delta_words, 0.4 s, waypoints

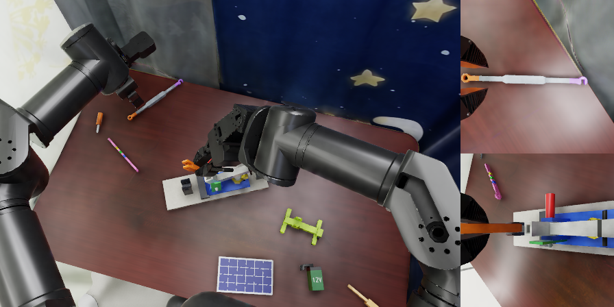R -70 798 270, -52 85 -11, 22 1 -98, 12. L -269 902 508, 9 99 9, 66 1 -75, 25. Camera 969, 0 93 36, 100 0 0

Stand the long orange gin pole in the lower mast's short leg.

R right 4 down 10 near 2 tipaway 0 close 12 L down 1 away 1 tipaway 0 open 1
